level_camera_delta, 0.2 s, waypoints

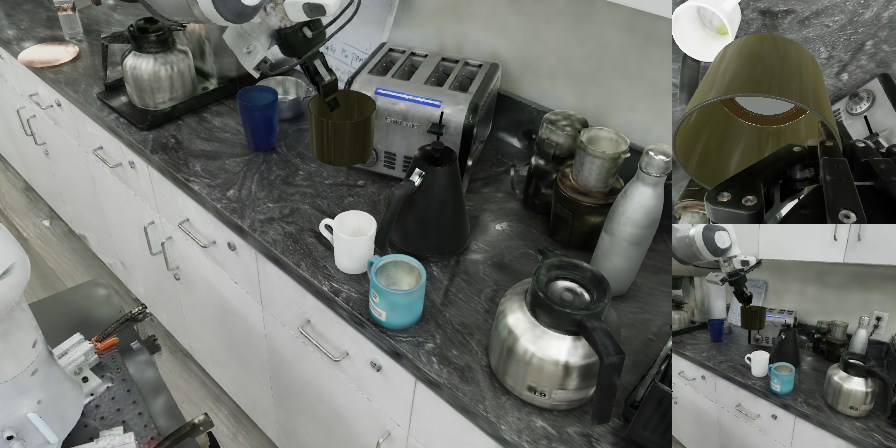R -9 490 884, 33 93 13, -39 1 92, 5. Camera 925, 0 65 76, 100 0 0

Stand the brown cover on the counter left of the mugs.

R469515515502500499495
